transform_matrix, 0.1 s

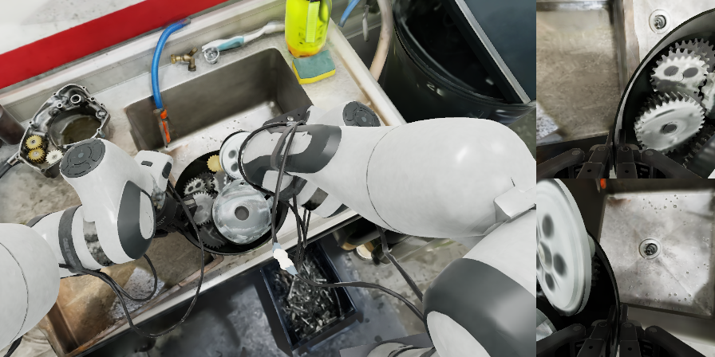R 454 -130 149, 22 31 -93, 37 -91 -21, 7. L 371 91 150, -3 -21 -98, 31 -93 19, 6. Camera 82 -41 1015, 39 -7 -92, -18 -98 0
right matrix: 0.904 0.366 0.220 0.454 0.292 -0.905 0.308 -0.130 0.312 -0.215 -0.926 0.149; gripper: 0.007
left matrix: 0.951 0.308 -0.030 0.371 0.295 -0.932 -0.209 0.091 -0.093 0.190 -0.977 0.150; gripper: 0.006

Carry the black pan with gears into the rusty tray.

right matrix: 0.889 0.419 0.186 0.431 0.335 -0.871 0.358 -0.009 0.312 -0.256 -0.915 0.166; gripper: 0.000
left matrix: 0.947 0.318 0.039 0.370 0.318 -0.919 -0.234 0.155 -0.039 0.234 -0.971 0.178; gripper: 0.000
